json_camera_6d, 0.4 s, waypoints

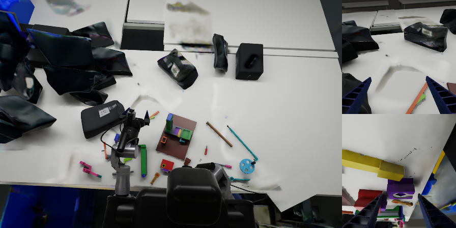R 35 371 1220, -52 28 81, -8 92 -38, 67. L -192 -23 1234, 14 -76 63, 99 16 -3, 103. Camera 1298, 2 -38 -93
{"right": {"position": [0.035, 0.371, 1.220], "rotation": [0.851, 0.263, 0.454, -0.083, 0.922, -0.378], "gripper": 0.067}, "left": {"position": [-0.192, -0.023, 1.234], "rotation": [0.083, -0.625, -0.776, 0.986, 0.163, -0.026], "gripper": 0.103}}

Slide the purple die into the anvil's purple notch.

{"right": {"position": [0.034, 0.370, 1.220], "rotation": [0.849, 0.264, 0.457, -0.085, 0.923, -0.376], "gripper": 0.000}, "left": {"position": [-0.192, -0.023, 1.234], "rotation": [0.083, -0.625, -0.776, 0.986, 0.163, -0.026], "gripper": 0.103}}
